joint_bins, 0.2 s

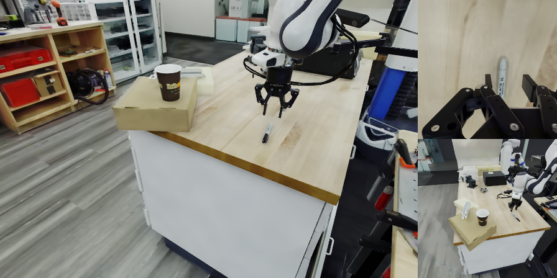R joints -13 21 3 -132 0 154 -112, 514 -90 57, 0 0 -100, -98 -21 0, 48. Camera 280 632 437, 47 -68 -56, -82 -57 0

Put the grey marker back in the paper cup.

127 132 127 130 128 130 127 99
